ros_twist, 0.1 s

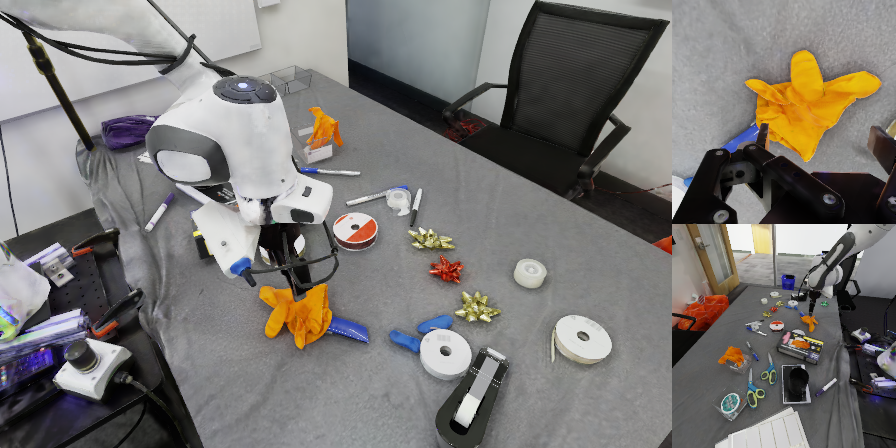R 432 -309 103, 0 0 -100, 6 100 0, 88. Camera 281 -727 624, 39 63 -68, 82 -57 -6

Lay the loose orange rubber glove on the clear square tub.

twist: {linear: {x: -0.001, y: 0.003, z: -0.100}, angular: {x: 0.01, y: -0.02, z: 0.00}}
gripper: {position: 0.083}
